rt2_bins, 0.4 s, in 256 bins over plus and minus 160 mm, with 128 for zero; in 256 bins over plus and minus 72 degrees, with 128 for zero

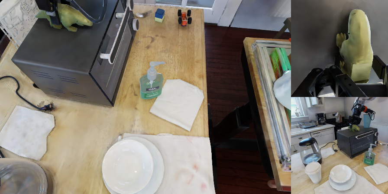R 753 -51 235, 8 25 -96, 13 96 26, 59. Camera 509 346 574, 2 -46 -89, -100 -7 1

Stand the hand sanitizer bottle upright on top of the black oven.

0 127 128 136 128 128 128 87
